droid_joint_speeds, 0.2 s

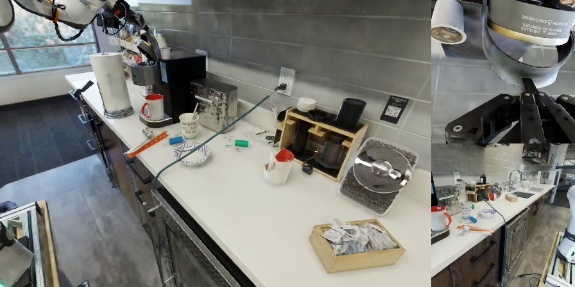R joints 37 21 3 -75 -40 142 48, 691 485 452, 80 17 -58, -20 98 1, 0. Camera 248 -580 519, 54 66 -53, 78 -63 2

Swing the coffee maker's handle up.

[-0.08, 0.31, 0.05, 0.48, 0.16, -0.09, -0.25, 1.00]
